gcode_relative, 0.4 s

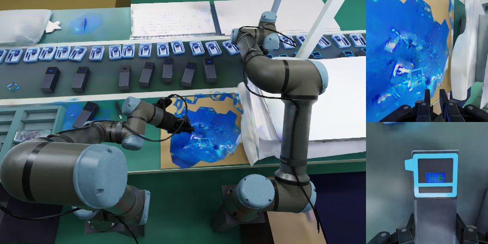R 781 -497 27, -1 0 -100, 23 -97 0, 56. L 305 -87 123, 0 -77 -64, 0 -64 77, 17. Camera -188 -28 1010, 52 -3 -86, -6 -100 0

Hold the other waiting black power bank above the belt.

T1 G91 G1 X-22.3 Y57.1 Z65.9 A9.7 B3.4 C5.0 S16.3
T2 G91 G1 X0.0 Y0.0 Z0.0 A0.0 B0.0 C0.0 S17.5
